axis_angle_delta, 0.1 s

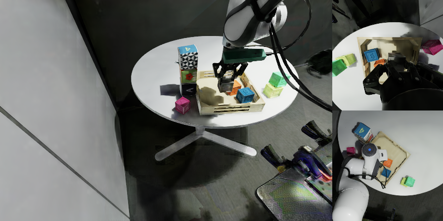R 582 79 122, -3 1 -100, 42 91 0, 49. Camera 139 542 568, 66 -24 -71, -42 -90 -9

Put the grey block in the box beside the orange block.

position: -2.4 2.3 -3.8; rotation: -0.05 -0.09 0.99 13.1; gripper: 0.8
